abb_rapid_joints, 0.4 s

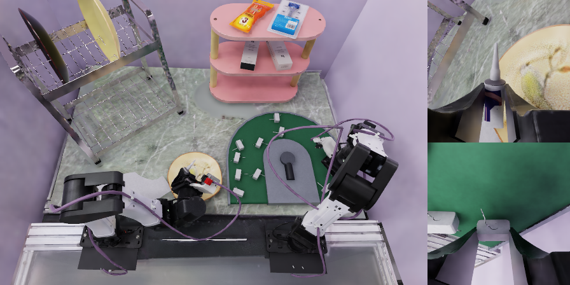R joints -33 99 64 -56 0 -74, 219 -489 46, -2 1 -100, 65 -76 -2, 38. L joints -80 93 24 39 -72 13, 206 73 86, 98 -11 -16, -19 -74 -65, 26. Camera -175 -9 962, 50 -1 -87, 2 -100 3
T_ROB_R: MoveAbsJ [-33.3,99.1,64.1,-56.3,0.1,-73.9], vmax, fine, tool0;
T_ROB_R: g_MoveTo 38.3;
T_ROB_L: MoveAbsJ [-80.1,93.4,24.3,39.0,-71.7,12.9], vmax, fine, tool0;
T_ROB_L: g_MoveTo 25.9;

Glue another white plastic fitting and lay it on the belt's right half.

T_ROB_R: MoveAbsJ [-33.2,99.1,63.5,-55.7,0.1,-73.7], vmax, fine, tool0;
T_ROB_R: g_MoveTo 48.6;
T_ROB_L: g_MoveTo 0.0;
